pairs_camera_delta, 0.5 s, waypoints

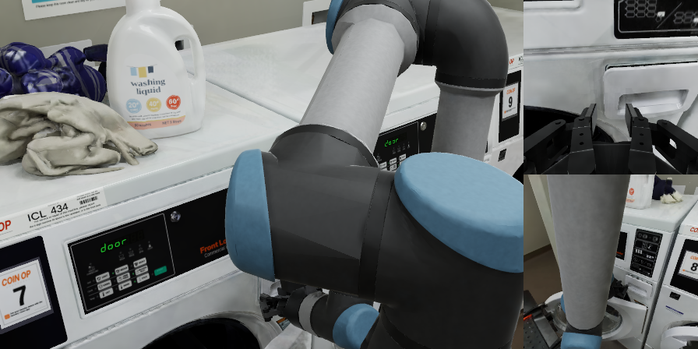R 27 248 1165, -45 1 89, 87 -23 44, 34. Camera 797, 0 -89 -46

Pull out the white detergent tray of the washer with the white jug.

position x=-12 y=+2 z=+21 rotation rx=-0.2 ry=+0.0 rz=-0.1 grip=+1
